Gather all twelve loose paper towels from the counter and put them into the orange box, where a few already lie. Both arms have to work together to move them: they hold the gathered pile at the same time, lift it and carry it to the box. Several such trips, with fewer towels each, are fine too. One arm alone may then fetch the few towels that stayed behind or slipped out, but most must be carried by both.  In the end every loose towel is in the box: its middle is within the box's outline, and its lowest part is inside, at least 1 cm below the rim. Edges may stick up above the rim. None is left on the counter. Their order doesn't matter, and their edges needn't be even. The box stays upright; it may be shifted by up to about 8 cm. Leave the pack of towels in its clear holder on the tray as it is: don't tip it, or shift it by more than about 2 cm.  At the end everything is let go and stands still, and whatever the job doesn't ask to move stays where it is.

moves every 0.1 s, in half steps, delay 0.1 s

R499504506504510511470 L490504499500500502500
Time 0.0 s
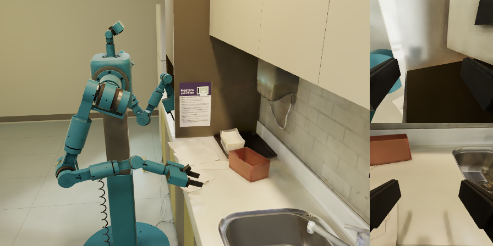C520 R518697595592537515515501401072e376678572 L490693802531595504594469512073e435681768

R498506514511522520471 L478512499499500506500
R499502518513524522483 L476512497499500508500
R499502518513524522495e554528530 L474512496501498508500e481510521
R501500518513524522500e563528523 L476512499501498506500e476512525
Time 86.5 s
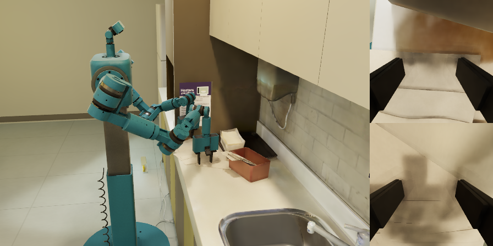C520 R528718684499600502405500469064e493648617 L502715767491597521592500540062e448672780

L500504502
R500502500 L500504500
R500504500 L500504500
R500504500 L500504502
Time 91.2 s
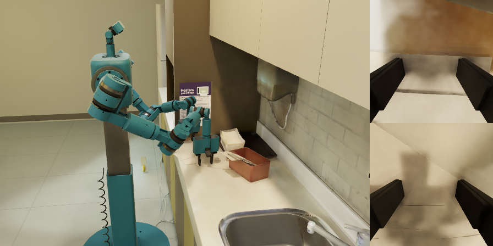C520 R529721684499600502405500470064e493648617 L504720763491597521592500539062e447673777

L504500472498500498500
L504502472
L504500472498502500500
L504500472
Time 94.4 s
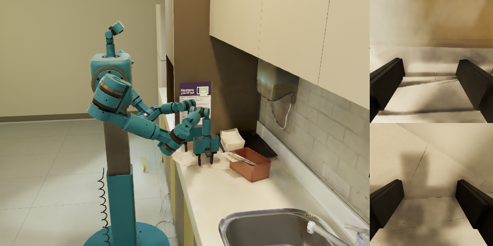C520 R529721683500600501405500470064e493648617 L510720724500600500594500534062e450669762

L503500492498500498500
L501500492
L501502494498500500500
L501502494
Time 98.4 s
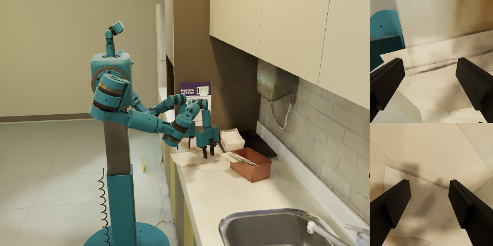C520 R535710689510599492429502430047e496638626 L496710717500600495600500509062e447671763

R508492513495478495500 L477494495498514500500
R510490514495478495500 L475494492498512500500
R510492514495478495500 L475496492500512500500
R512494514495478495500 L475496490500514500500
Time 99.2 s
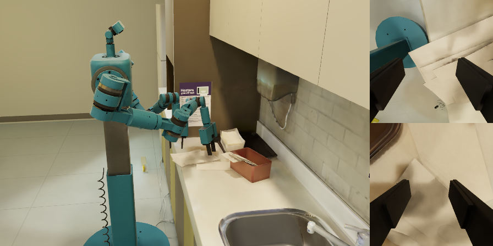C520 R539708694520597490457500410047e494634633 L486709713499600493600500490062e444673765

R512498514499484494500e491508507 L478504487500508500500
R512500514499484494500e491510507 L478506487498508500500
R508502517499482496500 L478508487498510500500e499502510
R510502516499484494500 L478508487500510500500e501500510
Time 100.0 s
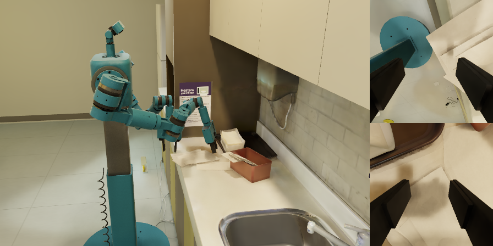C520 R545708701531595496482502402047e492634635 L476712707499600492597499477062e441675766

R510506514499484496500 L478510487500510500500
R510506514499486496500 L480510485498510500500e501500508
R510504514499484494500 L480508485498510500500e503500508
R510504514499484494500 L479510489500508500500
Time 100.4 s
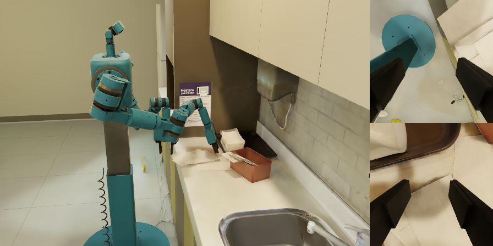C520 R547709705535594500495502400047e492635635 L471714704498600491595499470062e440676766

R508506513499484496500e492512501 L480510487500508500500
R510504514499484496500e492512501 L478508487498510500500
R510504516501484494500 L478508485498510500500
R510506514501484494500 L480510487500508500500
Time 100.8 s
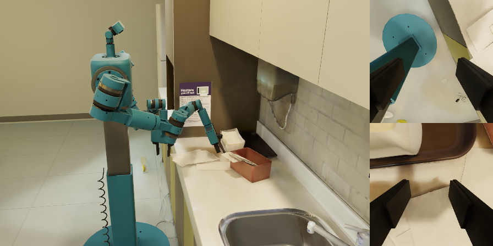C520 R549709708539592504508502400047e491637635 L467716701498599490593499464062e439676766

R508508513499484496500 L480510487500510500500e505498507
R508508511499484494500 L482510485498510500500e509496507
R505504507501490496500 L491506493
R503506505498494500500 L495508493500504500500
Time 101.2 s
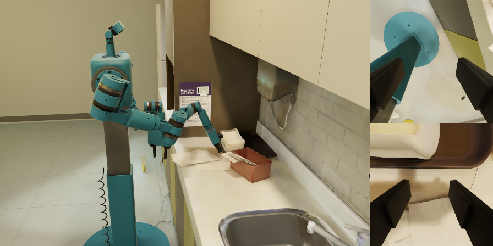C520 R551711710542591509518501402047e491637635 L463718698497599489591498458062e438677766

R505508507498494498500 L494512489500506500500
R505508505500494498500 L493510491
R504510503 L499512492
R504510503 L501512492e513494506
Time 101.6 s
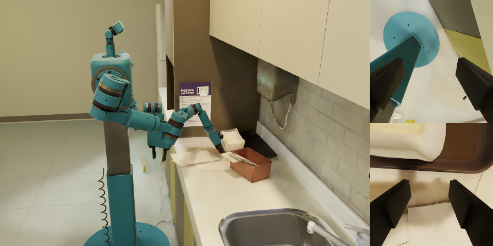C520 R553712711542590510522500403047e490638635 L463720696497599489590498457062e439676766

R502510502 L501510492e517492509
R502508502 L505510495
R500506502 L505510497
R500506500 L505508497
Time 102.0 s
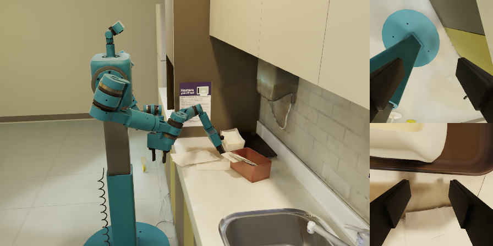C520 R553714712542590510522500403047e489638636 L463722694496599489590498456062e440676766

R502506500 L504508499
R502506500 L502506498
R500506500 L503506496
R500506500 L505506497e511494506
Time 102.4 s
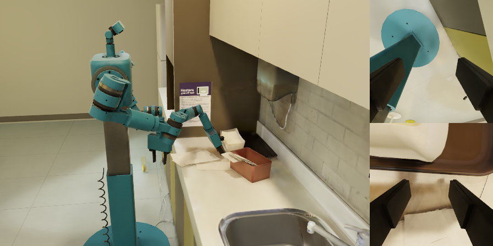C520 R554716712542590510522500403047e489638637 L463724693496599489590499457062e440675767

L502504498e513494508
R500502500 L504504501
R500504500 L502504498
R500504500 L502504498
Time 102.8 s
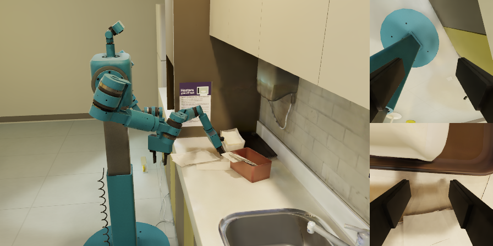C520 R554716712542590510522500403047e489639637 L464725693496599489590498456062e442675767

R500504500 L502504498
R500504500 L502504498
R502502502 L502504498
R502502502 L502502498
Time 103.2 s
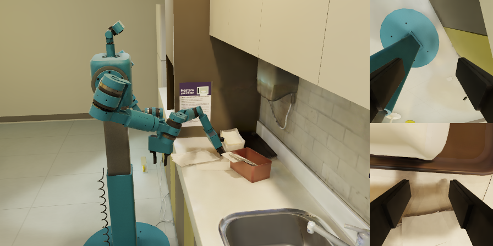C520 R554717712542590510522500403047e488639637 L464726693496599489590499457062e442675767

R500504500 L502502498
L502504498e511494506
R500502500 L502504498e511494506
R500504500 L504504499
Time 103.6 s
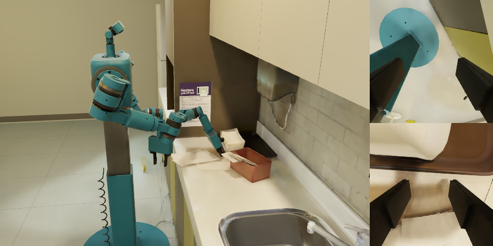C520 R554718712542590510522500403047e488639638 L465726692497599489590498456062e443674767

hold
hold
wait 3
R500504500
R502508500
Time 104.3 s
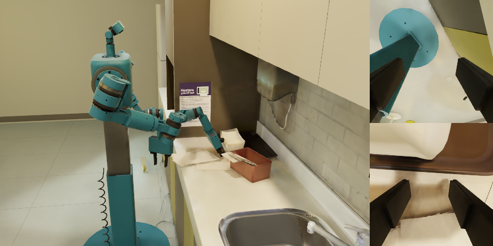C520 R554718712542590510522500403047e487639638 L465727692497599489590498456062e443674767

R502510500
R502510500
R502508500
R502502498
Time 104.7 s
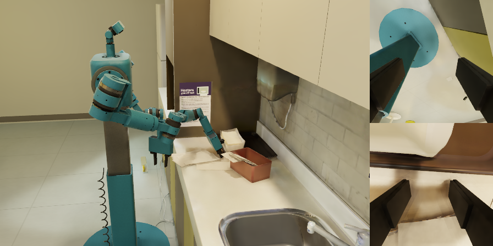C520 R554719712542590510523500403047e487639639 L465727692497599489590498456062e443674767

R495512507e495496509
R492502497498500502500
R475514508501500508500e495496509
R474502500499500510500
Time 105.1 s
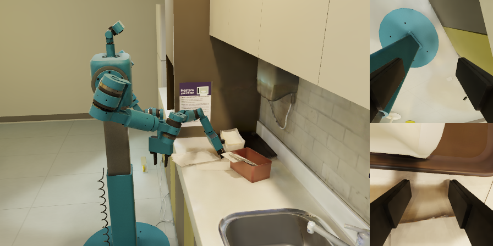C520 R554720710542590509524498403045e488639638 L465727692497599489590498456062e443674767

R452516511500498516500e497496508
R472502500499496510500
R446510508498492514500
R470506498497498510500
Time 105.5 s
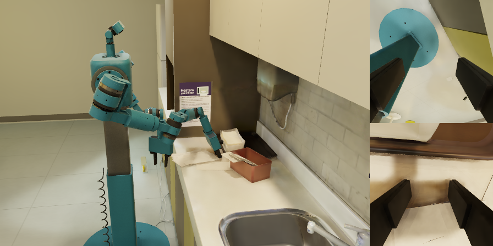C520 R550720710535593508522500403045e488638637 L465727692497599489590498456062e443674767

R439516503495494518500
R465506501498496512500
R422522509495490521500
R461504502498494512500
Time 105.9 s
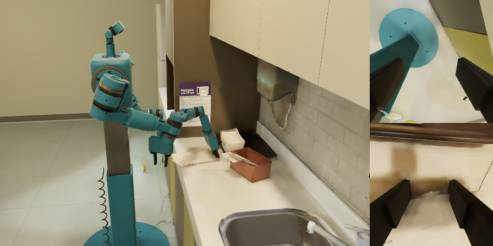C520 R550720707533594506522499402045e489638637 L465727692497599489590498456062e443674767

R413526518497488522500e493504507
R421514531500488516500e492500511
R404530522497488524500e488506510
R473508504497496508500
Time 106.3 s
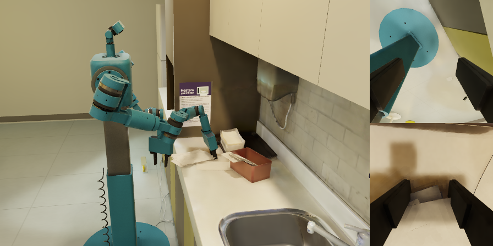C520 R542720708526596505525499403045e490637637 L465727692497599489590498456062e443674767

R438524511498490516500e489508508
R428520520500490516500e489508508
R475502502499496506500
R445508518500490514500e493502507
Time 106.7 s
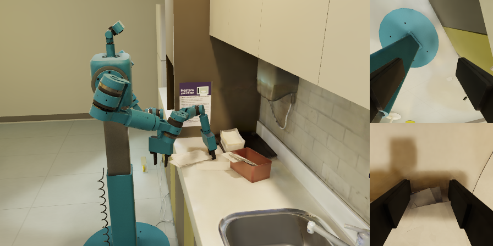C520 R542720706523597505524499403045e490637637 L465727692497599489590498456062e443674767

R431518516498488516500e489508508
R419524527500486516500e484510514
R478506509499494504500
R464514513501494510500e493504507
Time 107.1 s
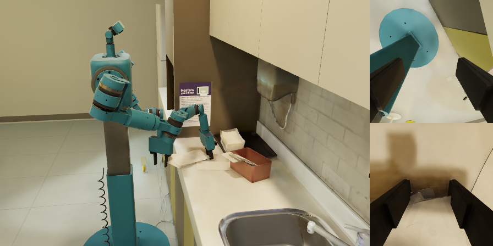C520 R537720706518598504526499403045e490637637 L465727692497599489590498456062e443674767

R454522513500494512500e491506509
R451514519501492510500e491506509
R440526524500492512500e484510514
R489504506
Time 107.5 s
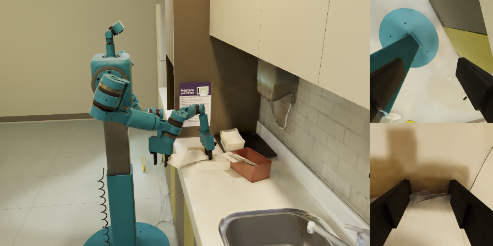C520 R535721706516599503527499404045e490637636 L465727692497599489590498456062e443674767

R472508510501496506500e495502505
R464514511501494508500e493506507
R490500503
R459512516499494508500e491506509
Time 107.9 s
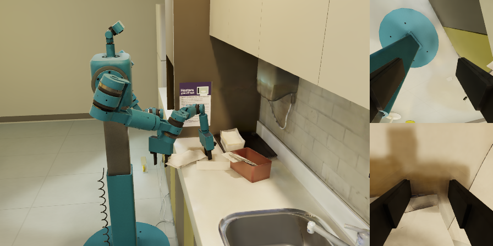C520 R534721705514599504527500404045e490637636 L465727692497599489590498456062e443674767

R485508504
R472512510499496506500e491504509
R489500504
R457518518499492508500e488506512
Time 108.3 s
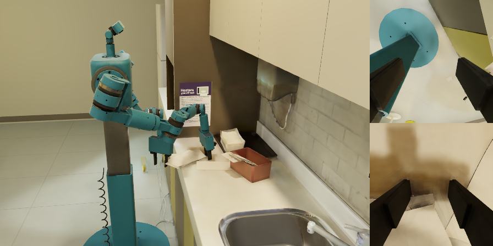C520 R534721705513599503527500404045e490637636 L465727692497599489590498456062e443674767

R481504507
R464516513499494506500e490504511
R487506504
R463518517499494506500e490504511
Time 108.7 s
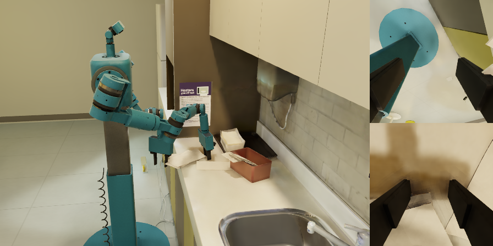C520 R533721705512599503527499404045e490637636 L465727692497599489590498456062e443674767

R493502507
R463520521501492506500e490502513
R500500500500500500500
R500500500500500500500
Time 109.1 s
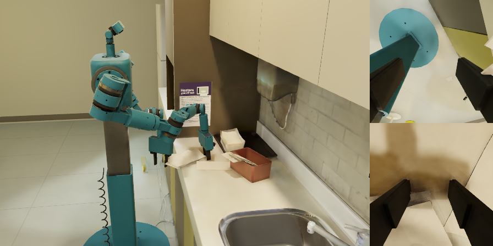C520 R533721704511599502527499404045e490637636 L465727692497599489590498456062e443674767

R520484485
R507492497
hold
hold
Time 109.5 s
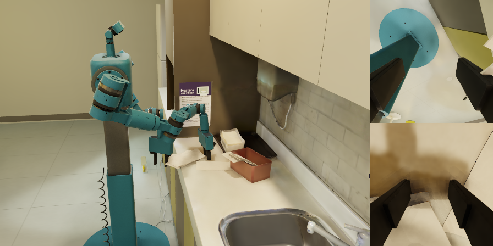C520 R533720703511599502528498404045e490637636 L465727692497599489590498456062e443674767

hold
hold
hold
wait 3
R498490498502500500526 L498500502
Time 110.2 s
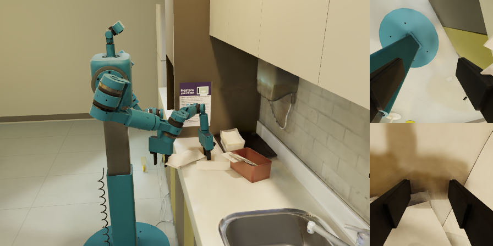C520 R533720703511599502527498404045e491637635 L465727692497599489590498456062e443674767

R497478495504502499526
R499474494504502499514 L496500501
R497474493504502499500 L496498501
R497472495 L496498501
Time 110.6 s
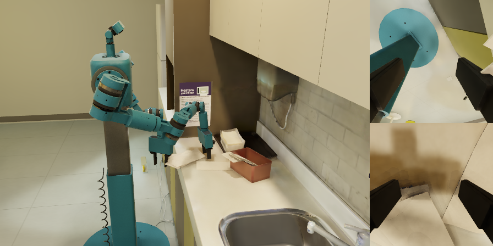C520 R532715703512599504526501403072e494637630 L465726692497599489590498456062e443674767

R499478496502502500500 L496500501
R491486495508504497500 L492500503
R483490491515506496500e502542446 L487498504
R480492487515506496500e496546447 L487498504
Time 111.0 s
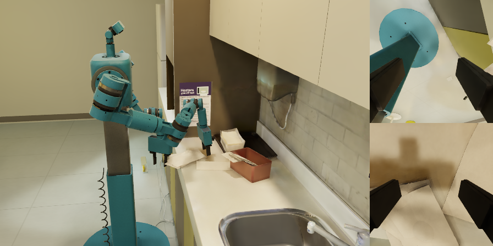C520 R531710701515598510523507403072e496640623 L463726692497599489590498456062e442674768

R478494487514508498500 L489498504
R477492489514506498500 L489496506
R478492487513506496500 L489496508
R478492487513506496500 L493498507497502493511
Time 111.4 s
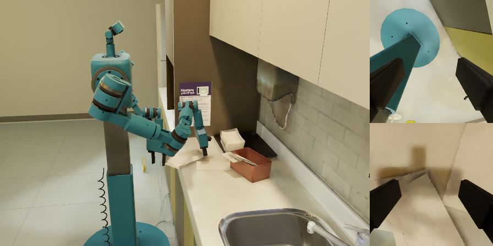C520 R526708699518596520518517403072e495648612 L461725694497599489590498456062e441676770

R477492489514506498500 L495498505494502487511
R480494487514506498500e479540463 L493498507492502487500
R477492489515506496500e475540464 L493498507492502487500e458524522
R475494490514508498500 L495496509492500487500e453526519
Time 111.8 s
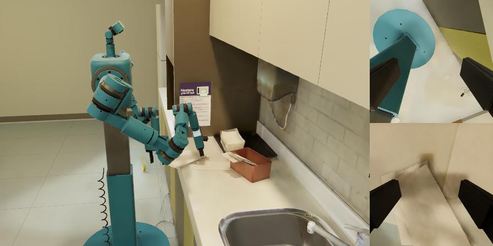C520 R522706696522593529514527405072e491656603 L461725695508598484588486455072e437678774

R475492488512506498500 L491498509492500489500
R477492489513506496500 L495498509492500487500
R479494489515506496500 L495498509492500487500
R475492488514506498500 L495498509494502487500e448520521
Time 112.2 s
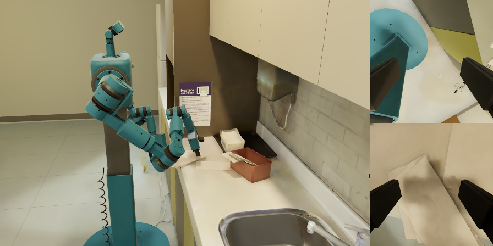C520 R517704694526589537510536407072e486662596 L460724697518596477586473456072e428682780

R476494486514508498500 L497496510492502487500e441522518
R475494488515506496500 L493498509492500487500
R478496487513506496500 L493498509492500487500
R478496487512508498500 L495498509492500487500
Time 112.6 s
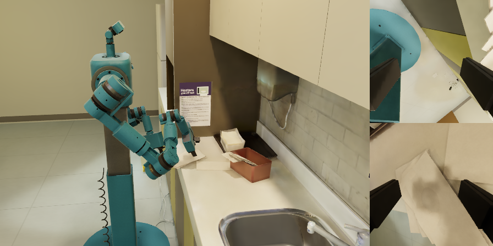C520 R513703691531583545506546411072e479669588 L460723698529591471582461458072e419685785

R475498488514506498500 L496498512494500487500e450510525
R475498488515506496500e443538474 L495498509494502487500e444510524
R475500488513508496500e439538477 L495498509492500487500
R471502490514508498500 L497498510492500487500
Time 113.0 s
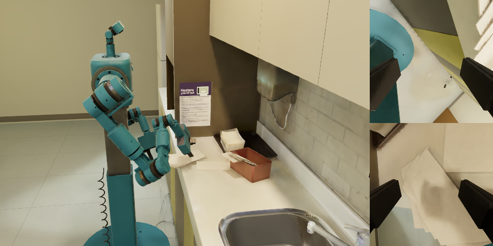C520 R508702689537577552503555417072e469676582 L460722700539586466577450460072e410687792

R473500488514506498500 L497498510492502487500
R473502488514506498500 L497498510492500487500e449502529
R475502488515508496500e427530475 L499500510494500487500e444502524
R473506488515508496500e419530476 L495500509494500489500
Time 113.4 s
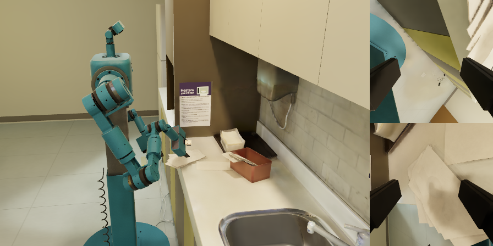C520 R503701687542569559500565424072e457681576 L460721701547579460570439463072e402687799

R471506490514508498500 L499500510492500487500
R471508488514508498500 L499500510492502487500
R471508488514506498500 L499500510494502487500
R471508488514506498500 L501500510494500487500e446494521
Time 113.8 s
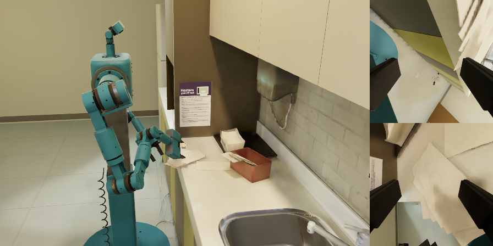C520 R497702685547560564498574432072e441686570 L461720703556570455562429467072e393686806

R475506490514508498500e412512483 L501500508492500487500e441494518
R473508490512508498500e409508487 L501502508492500487500
R471512490514508498500 L501502508492500487500
R471512490514506498500 L501500508492500487500
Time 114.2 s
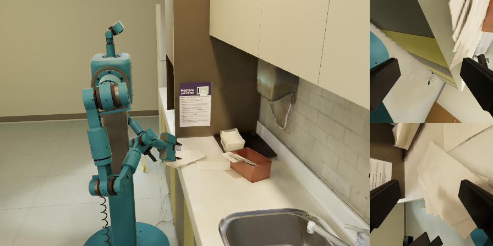C520 R492701684553550568497582442072e424687566 L462719704563560451554421471072e383684810

R473510488512508498500 L503500508492500487500e441490505
R473508490512508498500 L505500509494500487500e430490496
R473510490514506498500 L502502512494500487500
R473510490514508498500 L503502508492500487500
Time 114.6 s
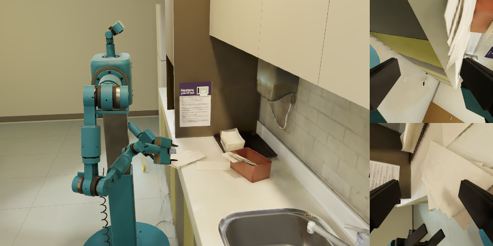C520 R487703681558541571497588452072e406685564 L463719706569550447544413476072e372682811

R473508490512508498500e399482516 L505502507492500487500e432490478
R471510490514508498500 L507502509494500487500e419490462
R475510490514508498500 L508502511492500489500
R473514488512508500500 L505502507492500487500
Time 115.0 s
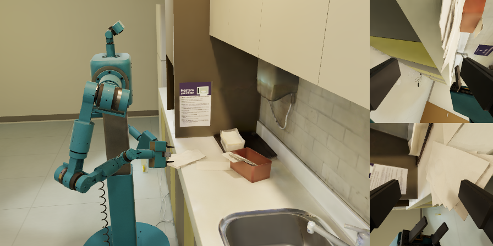C520 R482704679563531571497592462072e384680569 L465719708573539443534408481072e357679800

R473508490514508498500 L511502510494500485500e359466304
R475510490516508498500 L510502512492498489500
R477512489516510498500 L514500516489492490500
R481512489519512497500 L513500510490496486500
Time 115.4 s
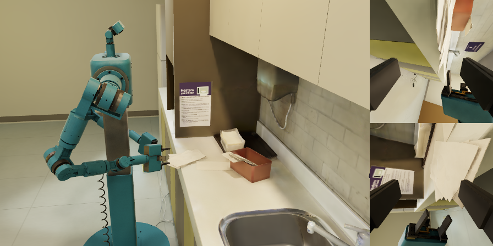C520 R476705677567520571498597474072e365672583 L466719709576528441524404486072e340674773

R481518491518512499500 L510504512492498487500
R489518494514510498500 L511500508492498487500e513506480
R490522497510506497500 L509498507492500487500e517510494
R492526499510506499500e506504513 L509500507492502487500
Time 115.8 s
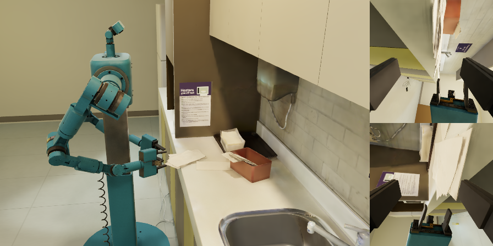C520 R472709676572511568499599485072e356666597 L467720710578515440514401493072e341674763

R496526499508506499500e512508504 L511500508492500487500
R498514502506502499500 L508500503495500493500
R502512500504502499500 L506500503497500493500
R502518500506502499500 L506500503496500489500
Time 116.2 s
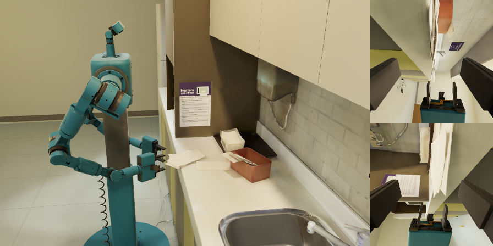C520 R472713676574507567499600490072e358666599 L469720711579506439506400497072e344676762

R502518502 L508500503495500491500e516512516
R502514502504502499500 L506500501e509510523
R500512502504504499500e513512492 L504500501498500498500
R500514502504502499500e514514484 L506500501
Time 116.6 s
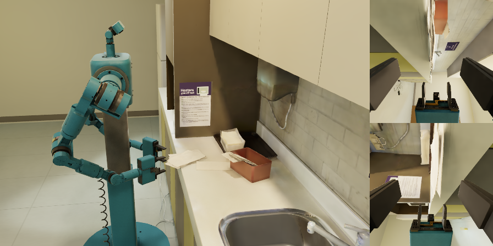C520 R472717676576504565500600494072e360668601 L470720712579501439501400500072e347678764

R499512504 L506500499
R504510503502502500500 L504500499
R504508503 L504500499e504504517
R504508503502502498500e514512488 L504498499e505506519
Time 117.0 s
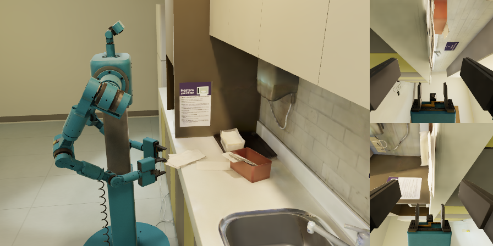C520 R472719677576502565500600496072e362670600 L472720711580500440501400500072e348678764

R503506505e514512484 L501498494
R501504506504500501500 L502500498
R502504502 L502500498
R502504500
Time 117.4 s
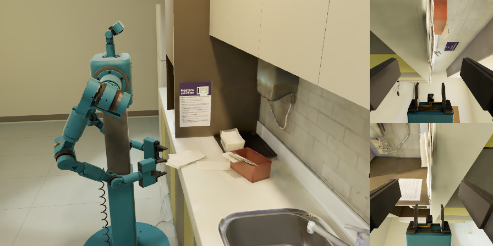C520 R473721677577501564501600498072e364672598 L472719711579501439501400500072e348679766

R504500503 L502500500e504504515
R503500505e508508485 L502500500e504504517
R504500503e511508481 L501498496
R502500502
